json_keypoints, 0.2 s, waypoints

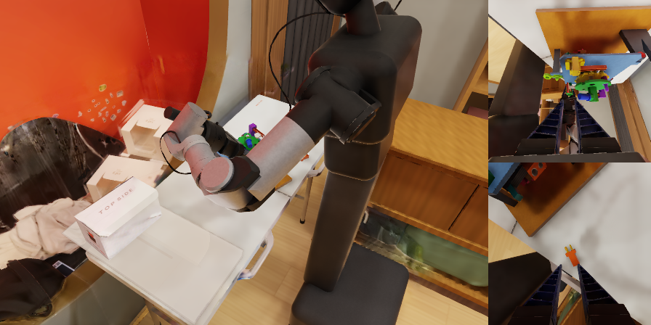R 162 -169 65, 20 34 -92, 52 -83 -20, 33. L 273 112 198, -25 -66 -71, 93 -36 0, 24. Camera -172 843 942, 38 -62 -68, -85 -53 0
{"right": {"points": [138.6, -210.5, 175.0, 148.6, -147.3, 70.2, 175.9, -191.2, 59.6]}, "left": {"points": [303.9, 190.9, 283.6, 294.1, 104.2, 198.2, 252.8, 119.9, 198.4]}}

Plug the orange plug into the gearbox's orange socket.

{"right": {"points": [121.0, -231.6, 156.4, 128.4, -166.8, 52.1, 168.6, -202.0, 46.9]}, "left": {"points": [303.9, 190.8, 283.4, 294.1, 104.1, 198.2, 252.7, 119.8, 198.4]}}
